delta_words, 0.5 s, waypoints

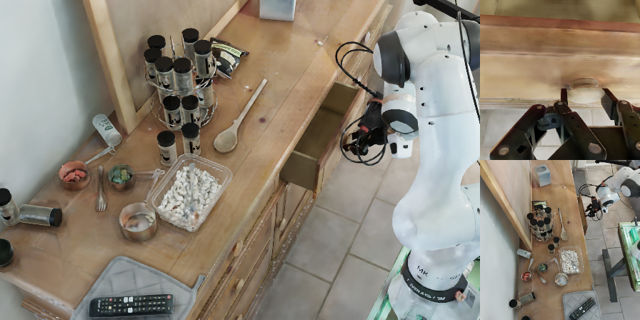R 335 1363 1217, -58 73 36, 46 -7 89, 45. Camera 1462, 0 77 64, 100 0 0

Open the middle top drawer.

R right 123 up 1 near 67 tipnear 6 cw 1 tipright 11 close 40
